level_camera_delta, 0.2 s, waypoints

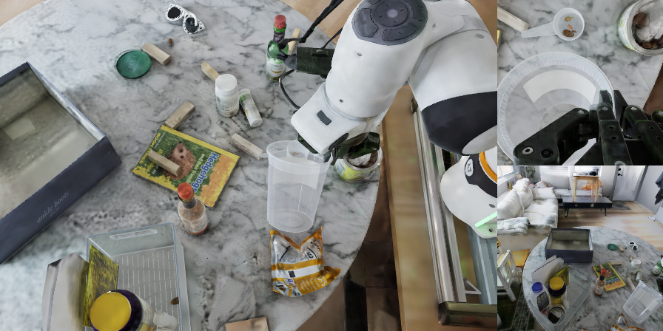R 138 649 342, 0 100 7, 99 1 -14, 5. Camera 816, 0 89 45, 100 0 0

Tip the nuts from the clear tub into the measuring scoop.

R510506492527502494495
